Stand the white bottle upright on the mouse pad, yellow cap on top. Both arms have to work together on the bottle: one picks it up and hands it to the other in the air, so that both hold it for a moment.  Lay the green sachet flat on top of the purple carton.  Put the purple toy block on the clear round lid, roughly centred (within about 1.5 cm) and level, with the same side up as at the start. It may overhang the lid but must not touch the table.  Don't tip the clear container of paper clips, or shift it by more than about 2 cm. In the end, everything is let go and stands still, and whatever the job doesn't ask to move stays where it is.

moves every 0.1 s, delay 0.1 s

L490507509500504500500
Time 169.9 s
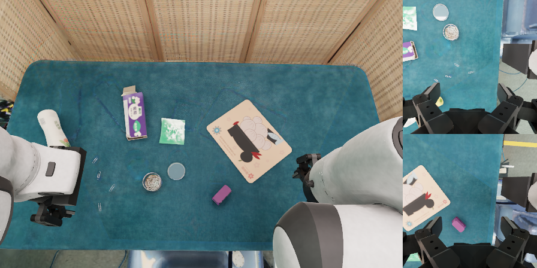C569 R553634264501600498503498400085e553549147 L432634268500600498498498400085e428549151

L481514518500508500500
L479516520500509500500
L473522525499511500500
L469525529499513501500
L466527534499514501500
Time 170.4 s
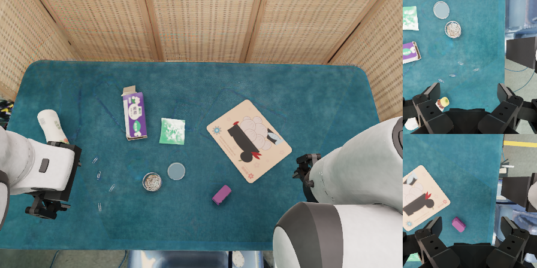C569 R553634264501600498503498400085e553549147 L427638273501600500490500401085e427547156

L472522528499511501500
L471523529498512501500
L469523530499513502500
L465525534499515502500
L471521528499512502500
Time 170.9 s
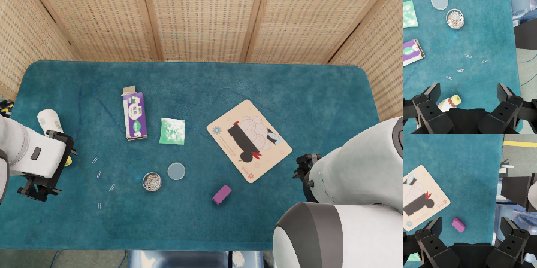C569 R553634264501600498503498400085e553549147 L418645282501600500476500403085e425543169

L470523528499512502500
L469524530499513502500
L465527533499515502500
L470523527499512501500
L469524529499512501500
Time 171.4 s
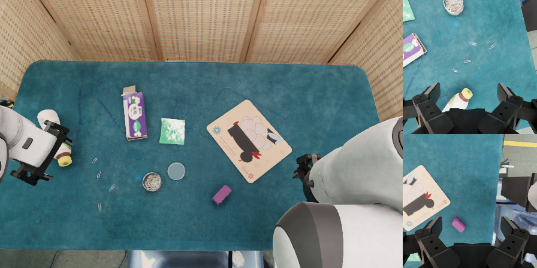C569 R553634264501600498503498400085e553549147 L410651290501600500463501407085e424541181

L469525531499513501500
L467527534499514501500
L474523528499511500500
L474525530499511500500
L473526532500512499500
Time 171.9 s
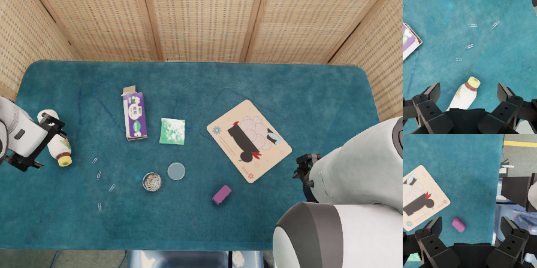C569 R553634264501600498503498400085e553549147 L399659300499600500449499414085e423542197

L469528535500514499500
L474524528500511499500
L472526529499511499500
L471527531500512499500
L468528535500514499500
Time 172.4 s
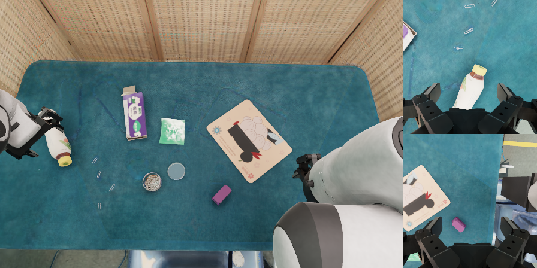C569 R553634264501600498503498400085e553549147 L391665308499600499439499421085e422544209

L473524529500511499500
L472526530500511500500
L471527533500512500500
L470528535501513499500
L475525530500511499500
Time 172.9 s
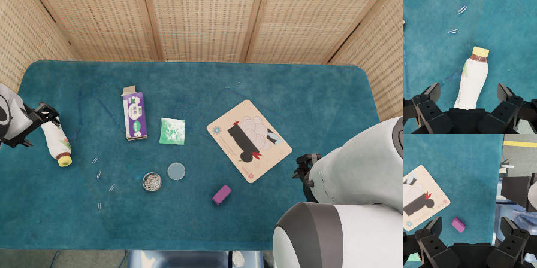C569 R553634264501600498503498400085e553549147 L380672317499600499427499432085e420550223

L477525528500510499500
L481522526500509499500
L484520524501508498500
L486517521501507498500
L488516518501506498500
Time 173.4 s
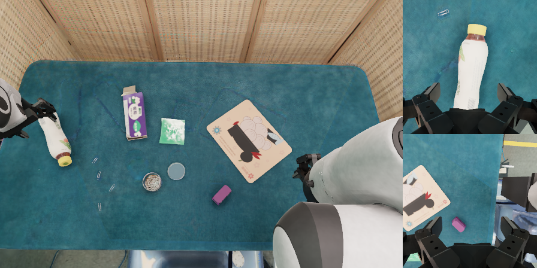C569 R553634264501600498503498400085e553549147 L373678325498600499420498440085e418556232

L490514515501505498500
L492512514501504498500
L493512513500504498500
L494511512500504498500
L494511512500504498500
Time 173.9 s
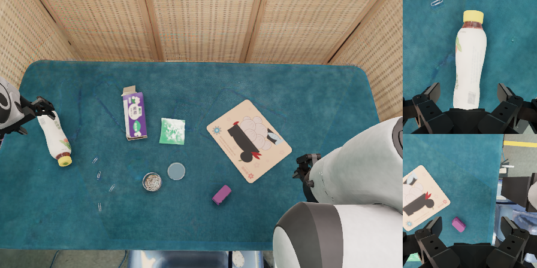C569 R553634264501600498503498400085e553549147 L369681329498600500417498444085e416559236

L496510509500503498500
L497509507500502497500
L499507505500502497500
L500506505500501497500
L500506504
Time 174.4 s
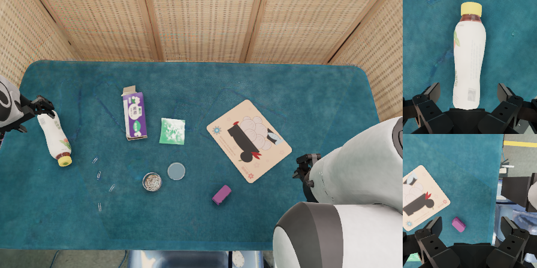C569 R553634264501600498503498400085e553549147 L368682330498600500416498446085e415561238

L501506504
L500506503
L500504502
L500502501
hold
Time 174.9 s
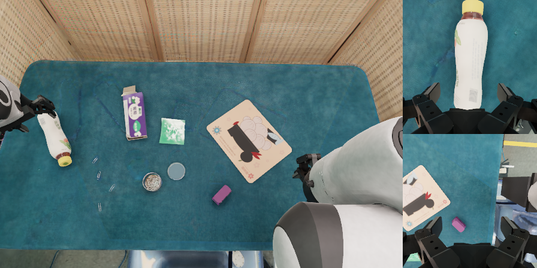C569 R553634264501600498503498400085e553549147 L368684331500600500416500446085e414562239

hold
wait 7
L500514498500501500500
L501527498500502500500
L500532498
L499536500501502501500
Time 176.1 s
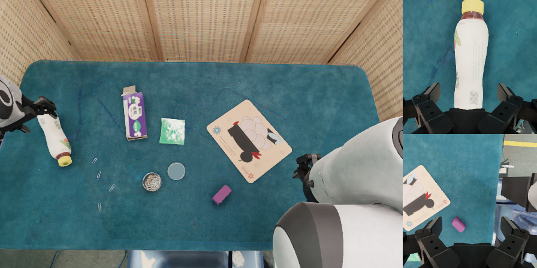C569 R553634264501600498503498400085e553549147 L368686331501600499415500447085e414563240

L498534501502502501500
L498529502502502501500
L498524502502502501500
L498519502
L498516503
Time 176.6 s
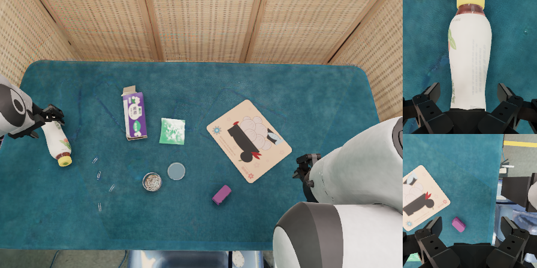C569 R553634264501600498503498400085e553549147 L368697330501600498414500449085e412568244

L498514503
L498514504
L498514504
L498513504
L498510504
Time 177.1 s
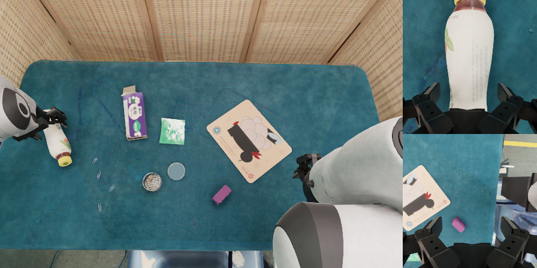C569 R553634264501600498503498400085e553549147 L369701330501600498414500449085e412570246

L497507504
L497505504502501501500
L497504504502501501500
L498504505502501501500
L498504505
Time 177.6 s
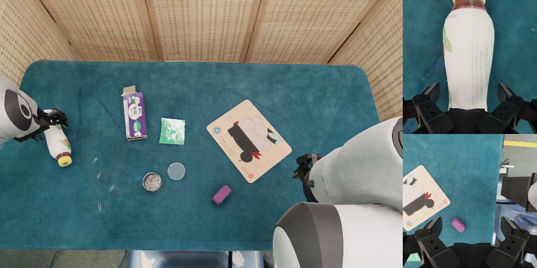C569 R553634264501600498503498400085e553549147 L369702330501600498414500450085e412570246

L498504504
L498503502
L499502501
hold
hold
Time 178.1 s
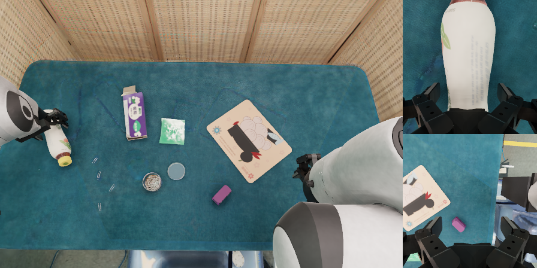C569 R553634264501600498503498400085e553549147 L368703331500600499413500450085e411571247

hold
hold
R496500504 L500499501501500500460
R493500508 L500499500501500500460
R488500513 L500499500500500500460
R483500518 L500500499500499500460
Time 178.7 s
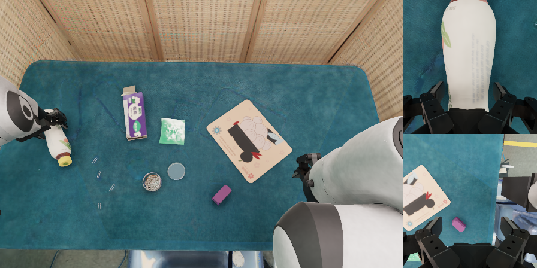C569 R553634265501600498503498400085e553549148 L368703331500600500413500450068e411571247

R477501524 L501500499500499500460
R474502527 L500500499500499500460
R474502528 L501485498500499500460
R475503527499503501500 L502470498499500500460
R479503523499503501500 L502462498
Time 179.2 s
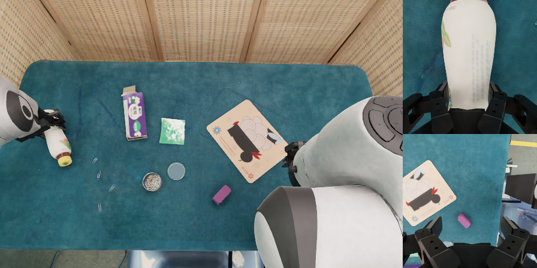C569 R547633271502600499504499400085e552546153 L368703331500600500413500450055e411570246

R480503522 L510450497496497498490
R480502521 L518443495493495496490
R480502521 L524440493490492495490
R478502522 L531443493487490494490
R477502523 L535448492485488493490
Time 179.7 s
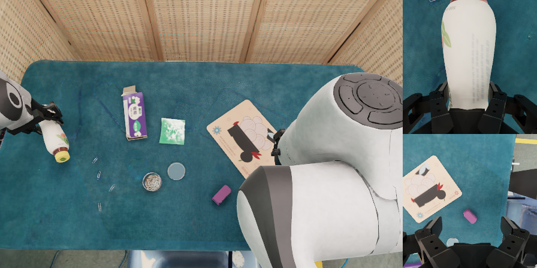C569 R542633277502600499503499400085e552544161 L373691331506600495415503447055e413566243

R479503521 L531458493486489494490
R478503522 L533463493486488493490
R477503523500503502500 L537466493486487491490
R479503521500503502500 L533470494487488492490
R479503521 L536472494487488491490
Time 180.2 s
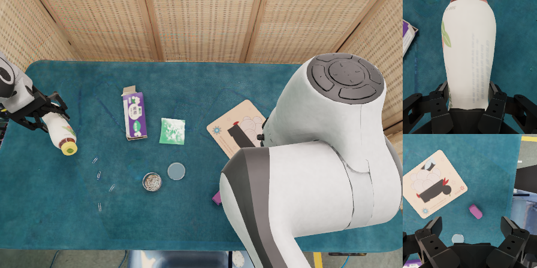C569 R536633283502600499503499400085e551542168 L386680328519596480423502437055e415564242

R478503522 L540474495486487490490
R480502520 L535478495487488491490
R478503521 L538481496487488491490
R477503523 L541483495486487490490
R479503521 L536484495488488490490
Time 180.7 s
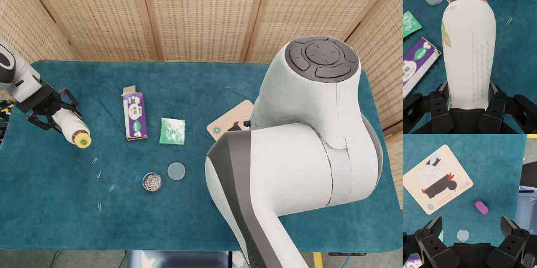C569 R532633288501600499502499400085e551542173 L399675326533590472430503428055e415565242

R479503522 L539485495487488489490
R478503522 L541485494487488488490
R480503521 L537486494488489489490
R479503522 L540486494488488488490
R478503522 L543486493487488487490
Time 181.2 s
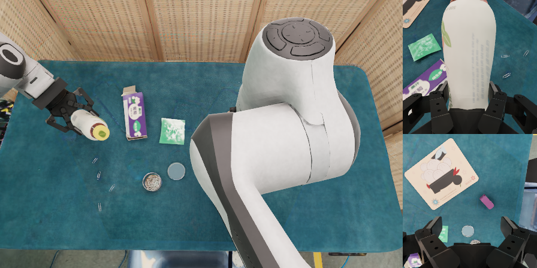C569 R526632294501600499502499400085e550541180 L414673324550580467441503420055e415567244

R480503521 L539485492488489488490
R480503522500503500500 L542486490488489487490
R480503523 L544486489488488486490
R482503521 L541486488489489487490
R481504522 L543485486489489486490
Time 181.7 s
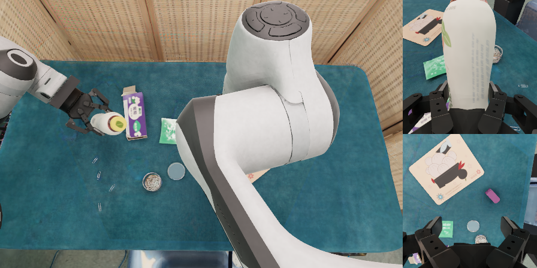C569 R520632301500600499501499400085e549541188 L431673324568566467453504412055e414569246

R481504522 L545484485489488484490
R483504521 L541484485489489485490
R482504521 L543484484489490485490
R481504521 L545483484490489484490
R482504519 L542483486491490485490
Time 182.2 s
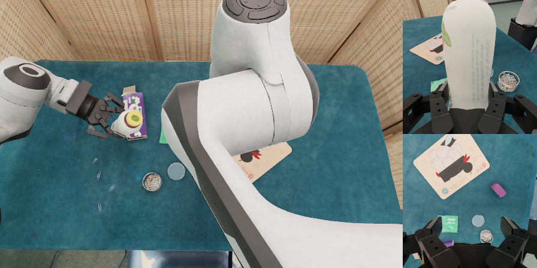C569 R514632306499600500500500400085e548542194 L446672322582549472466504406055e414569246

R480506518 L544483485491490484490
R479507517 L546483486492489484490
R481507515500502499500 L541484487493490485490
R480507514 L542485486494490485490
R478508513 L544485486495490484490
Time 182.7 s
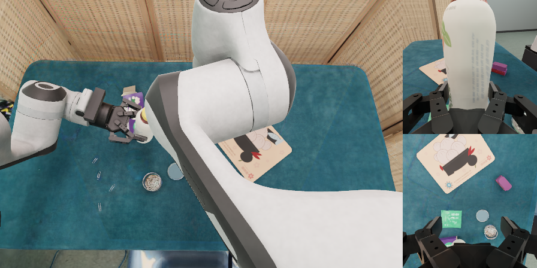C569 R508633310499600500500500400085e547543200 L461671320593532480478502402055e414569246

R480507512 L539486487496491485490
R479508511 L542486486497491485490
R479509511 L544487487498491485490
R479510510 L545487488498492485490
R484508509 L533488489498495489490
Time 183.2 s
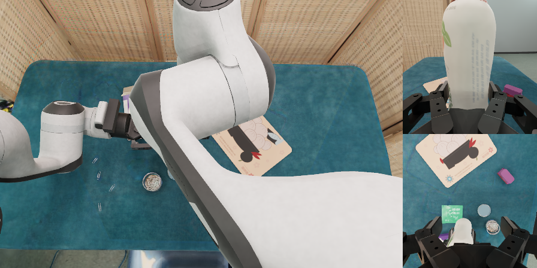C569 R501635312498600499500499400085e545544204 L477669317599512493493501400055e416569246

R486508509 L529489490499497492490
R488507508 L525489493499498495490
R489507508 L524489494499499496490
R489507507 L524489493499500496490
R490506507 L522490493500500497490
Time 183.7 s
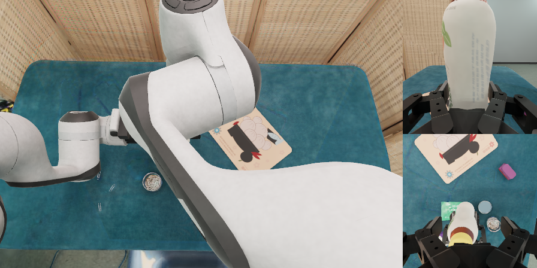C569 R496636313498600499499499400085e544545207 L487669316600504498498500400055e417570247

R492506507 L520491493500500497490
R493505507 L517492493
R493505507 L516492493
R493505507 L515492493
R493506507 L516491493499501497490
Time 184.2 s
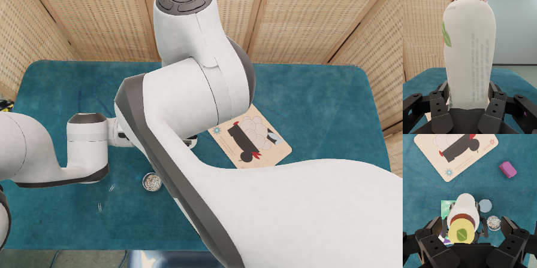C569 R495637313498600499499499400085e544545207 L492669316600503499499501400055e419570247

R493505506 L514491493499501497490
R495505506 L511491493
R496504506 L508492493
R496504507 L506492494
R496504507 L506492494
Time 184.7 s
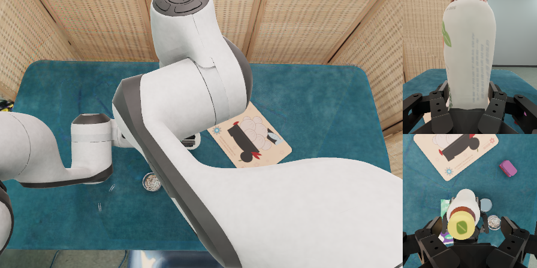C569 R494637313498600499499499400085e544545208 L495669316600502500500500400055e419570248

R496504506 L505492494
R497503504 L504492495
R499502502 L502492496
L499493497
L498495498
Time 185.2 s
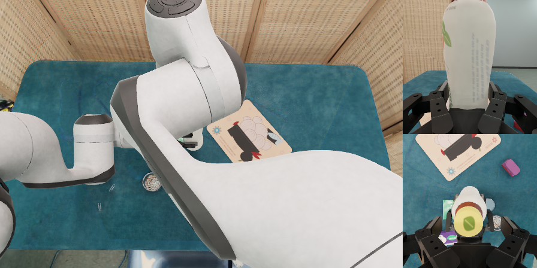C569 R493638315500600500499500400085e543546210 L497668315600500499499500400055e420570247

L498497499
L498498499
L498500500
L498501500
L498501501
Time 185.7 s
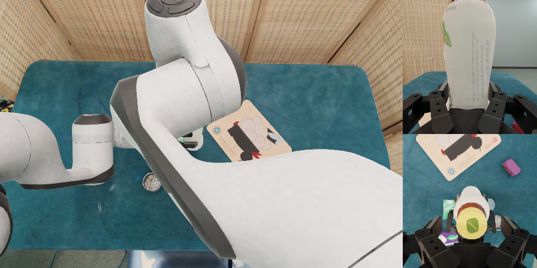C569 R493638315499600500499500400085e543546210 L497666314600500498498500400055e420569247

L498501501
hold
hold
hold
hold
R501499499500500500460
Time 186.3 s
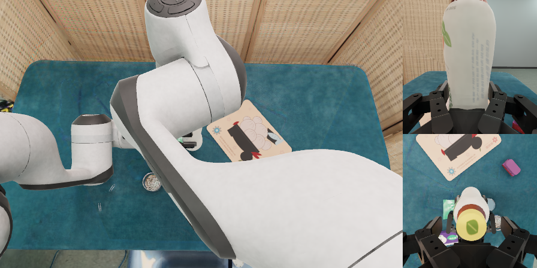C569 R493638315499600500499500400085e543546210 L496666314600500499499500400055e420569247

R501499499500500500460
R501499499500500500460
R501499499500500500460
R501500499500500499460
R501500498500500499460
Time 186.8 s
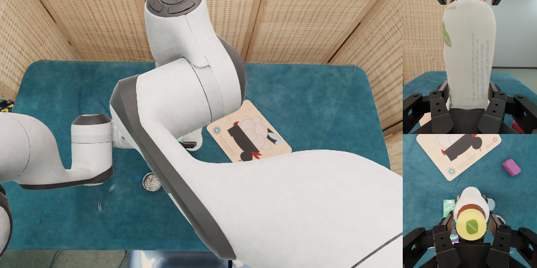C569 R493638315499600500499500400049e543546210 L496666314600500499499500400055e420569247

R501501498500500499460
R501501498499500500462
R501501498499500500463
R501501498499500500463
hold
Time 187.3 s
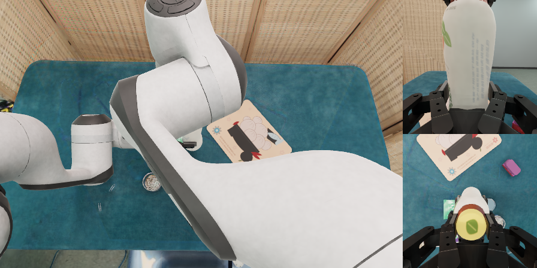C569 R493638315500600500499500400037e543546210 L496666314600500499499500400055e420569247

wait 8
L500500501500500500530
L500500501500500500530
R506500500 L485499502500499505530
R510499504 L469501503500497511523
R510496506 L464502503500497513514
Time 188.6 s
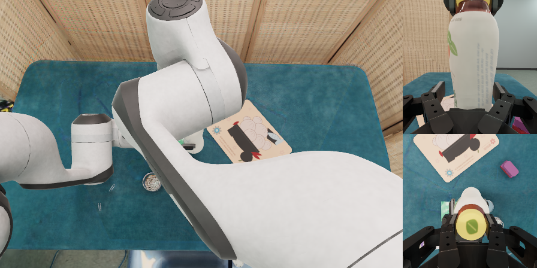C569 R494640314500600498498498400037e544546210 L496665314600499498498500400075e420568246

R517494509 L459505506499496520506
R522493512 L460510506497496525500
R528491514503498501490 L467515508496496530500
R531490516503498501490 L473517509495496531500
R533489516504498502490 L478519511494495532500
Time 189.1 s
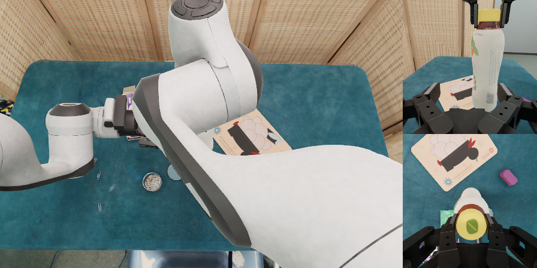C569 R502642315502600496497496400037e545546210 L482665322598520504505498400085e420562240

R532488516504498502490 L481520512493495532500
R532488515504498502490 L482522514491495531500
R531489516505498502490 L481523516491495531500
R530489516505498502490 L480524517490495530500
R530490516505498502490 L479526518489494529500
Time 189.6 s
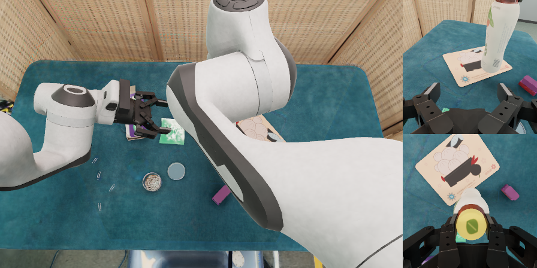C569 R515643318502600495497495400037e547546210 L477668328587549506512491401085e425558235

R530490517505498503490 L479527518488494528500
R531490518505497503490 L479528518488493527500
R531490519505498503490 L480531520487493527500
R530491520506498503490 L481534521487493526500
R528496520506498503490 L482536522486493525500
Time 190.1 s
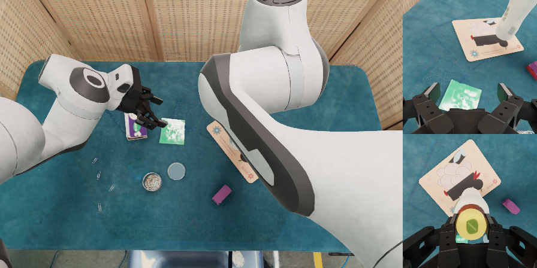C569 R531644320502600494497494400037e550546210 L471674334565576501526479406085e430559237

R526500520506498503490 L482537523485493524500
R522509520506498503490 L482537523485492524500
R518516521506498503490 L483537523484492523500
R510521520506498502490 L485535521484493521500
R504522519505498502490 L486532520485494518500
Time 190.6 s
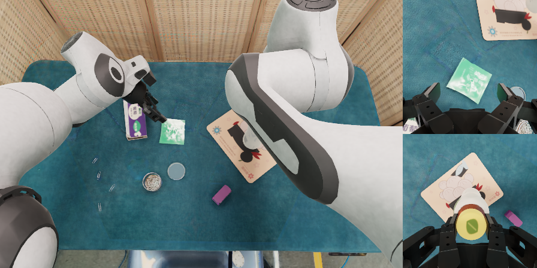C569 R542647321502600495497495400037e552546211 L467683339546588491541470414085e435565243

R500518519505498502490 L487528518488495516500
R498509519506498502490 L489522515492498512500
R498505519506498502490 L490519513494499510500
R498502519507498502490 L491516511495499509500
R498502518507498501490 L491515510495499509500
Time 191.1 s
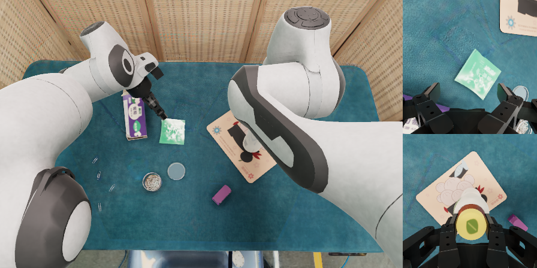C569 R543656321501600494497494400037e552547215 L464690343534592479553463424085e439575251

R498503518506498501490 L492514510495500509500
R498503517506498501490 L492514509496500509500
R498503518506498501490 L492515510496500509500
R498503518506498501490 L493515509496500508500
R498500518506498501490 L493513508498501507500
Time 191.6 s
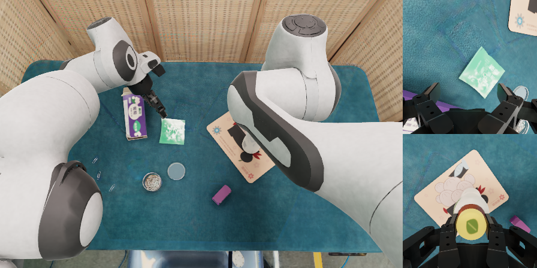C569 R543660321501600494497494400037e552548216 L463692345529592472558460429085e440580255

R498498518506498501490 L494511507499502506500
R498497518506498501490 L494509506501502505500
R498497518506498501490 L494507505501503505500
R498497518506498501490 L494506504501503505500
R498497516505499501490 L496505503501502504500
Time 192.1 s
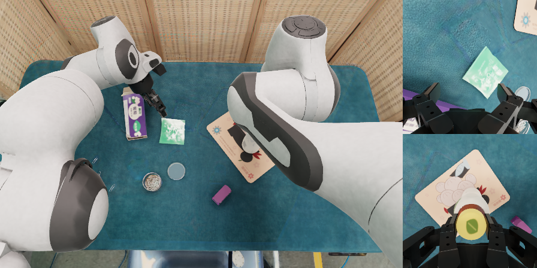C569 R543660322501600495498495400037e552548216 L462694346527592471560460430085e441584257

R499498514504499501490 L498504502
R499498506 L499503501
R499498502 L499502501
R499498501
R499498500
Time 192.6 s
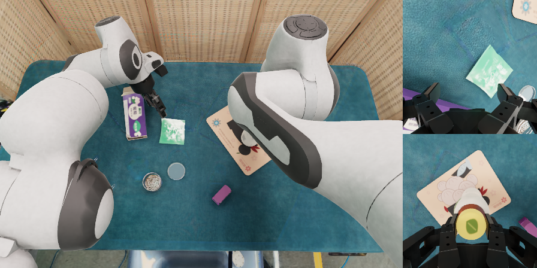C569 R543660326500600500499500400037e552548217 L462695347523593471560462429085e442585257

R499498498
R499498496
R499499495
R499499495
R499499495
R500499495
R500499495
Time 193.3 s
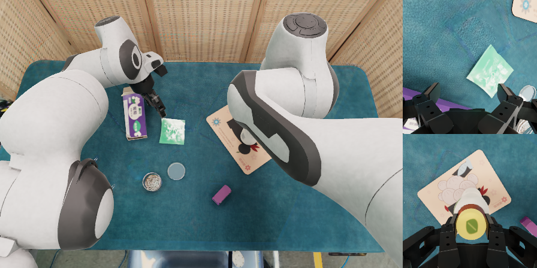C569 R543660327500600500499500400037e552549218 L461695347523593471560463429085e442585257

R501499497
R501498498
R501498498
R500498498
R500498499
hold
